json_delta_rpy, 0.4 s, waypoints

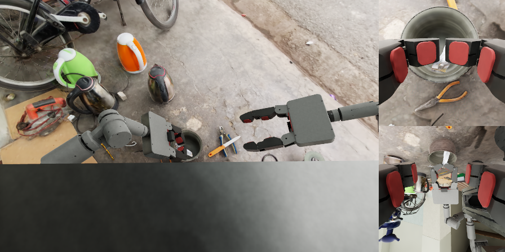R 426 -246 254, 1 85 -53, -100 2 1, 106. L 421 19 85, 7 -50 -86, -99 -11 -2, 1. Base. Camera 139 1 967, 41 -1 -91, -1 -100 0

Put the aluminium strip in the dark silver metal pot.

{"right": {"position": {"x": 0.1, "y": -0.1, "z": 0.3}}, "left": {"position": {"x": 0.5, "y": -1.1, "z": -4.4}, "rotation": {"roll": 0.0, "pitch": 0.0, "yaw": 0.2}, "grip": 0.00}}
